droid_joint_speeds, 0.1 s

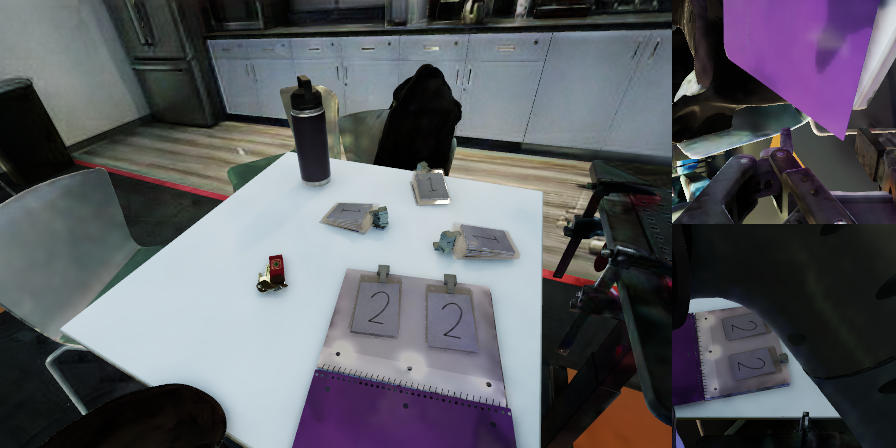R joints 50 55 23 -123 -128 111 68, 269 490 27, 80 26 -54, -49 -21 -84, 50. Camera 403 541 467, 37 -70 -61, -91 -42 -7

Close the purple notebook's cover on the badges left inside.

[-0.02, 0.08, -0.06, 0.15, -0.06, 0.08, -0.04, 0.43]
